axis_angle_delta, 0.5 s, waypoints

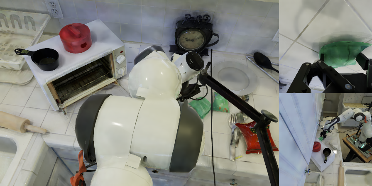R 571 -397 17, 44 8 -89, -18 98 -1, 72. Camera 18 -66 840, 55 -23 -80, -38 -92 0

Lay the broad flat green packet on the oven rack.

position: -0.7 2.4 10.6; rotation: 0.50 -0.87 0.03 1.3; gripper: 3.1
